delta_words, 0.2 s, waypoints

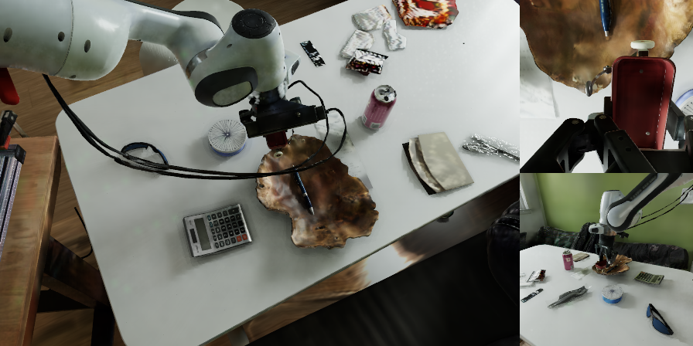R 37 776 508, 13 99 5, -97 14 -18, 50. Camera 897, 0 89 45, 100 0 0

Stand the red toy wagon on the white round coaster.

R left 46 up 6 away 21 tipnear 1 ccw 2 tipright 1 close 40
